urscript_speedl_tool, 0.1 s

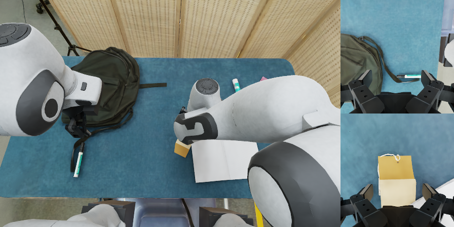R 121 813 295, 0 100 0, 89 0 -45, 85. L -239 543 208, 2 100 -4, -3 -4 -100, 85. Camera 835, 1 92 39, 100 -2 0

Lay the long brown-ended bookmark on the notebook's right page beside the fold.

speedl(in_tool([-0.003, -0.001, 0.031, 0.00, 0.00, 0.00]), a=5) # right
rq_move(0) # right
speedl(in_tool([0.000, 0.000, 0.000, 0.00, 0.00, 0.00]), a=5) # left
rq_move(0) # left
